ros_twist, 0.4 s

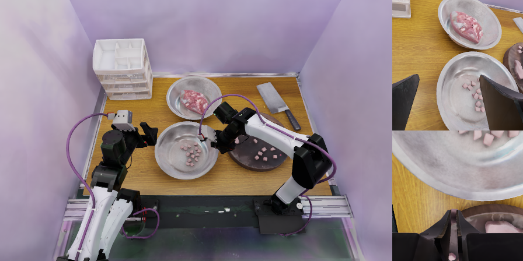R 218 -69 113, -10 42 -90, 100 6 -8, 7. L 251 236 247, 94 -25 -25, -17 -94 30, 86. Camera -169 45 965, 50 -1 -87, -1 -100 0

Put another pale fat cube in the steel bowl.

right_twist: {linear: {x: -0.007, y: 0.136, z: -0.026}, angular: {x: 0.01, y: 0.00, z: 0.01}}
right_gripper: {position: 0.000}
left_twist: {linear: {x: 0.000, y: 0.000, z: 0.000}, angular: {x: 0.00, y: 0.00, z: 0.00}}
left_gripper: {position: 0.086}
